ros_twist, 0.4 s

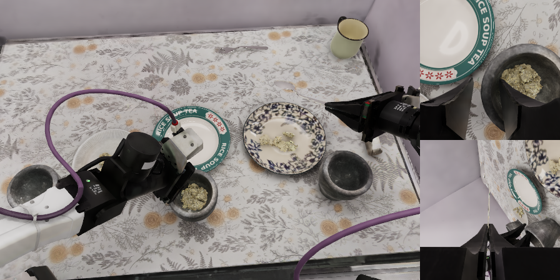R 353 -248 218, 68 56 -48, -53 -8 -84, 2. L 252 57 88, 51 -58 -64, -75 -66 -1, 35. Camera -11 -11 746, 47 1 -88, 2 -100 0

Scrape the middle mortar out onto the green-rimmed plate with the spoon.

right_twist: {linear: {x: 0.000, y: 0.000, z: 0.000}, angular: {x: 0.00, y: 0.00, z: 0.00}}
right_gripper: {position: 0.000}
left_twist: {linear: {x: -0.007, y: -0.007, z: 0.007}, angular: {x: 0.05, y: -0.06, z: -0.01}}
left_gripper: {position: 0.000}
